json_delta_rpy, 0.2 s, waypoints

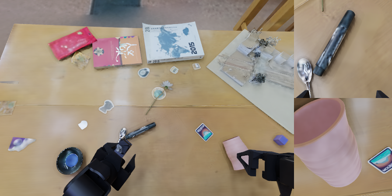R 277 -249 128, 26 9 -96, 10 99 12, 98. L 310 152 133, 49 -41 -77, -64 -77 0, 53. Camera 303 104 617, 35 -4 -94, -4 -100 3

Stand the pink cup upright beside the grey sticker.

{"right": {"position": {"x": -18.3, "y": -12.8, "z": -6.3}, "rotation": {"roll": -5.5, "pitch": 0.2, "yaw": 11.7}, "grip": 1.00}, "left": {"position": {"x": 0.0, "y": -0.1, "z": 0.0}, "grip": 0.54}}
